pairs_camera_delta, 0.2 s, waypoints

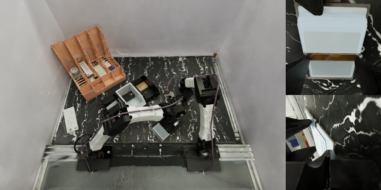R 190 134 1022, -69 69 19, 41 17 89, 0. L 144 192 972, 25 32 92, 67 63 -40, 85. Camera 962, -2 -51 -86

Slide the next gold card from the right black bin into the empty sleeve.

R: position x=+1 y=+1 z=+5 rotation rx=+1.5 ry=-0.3 rz=-0.5 | L: position x=+4 y=-2 z=+2 rotation rx=+0.4 ry=+0.4 rz=-0.5 grip=-5
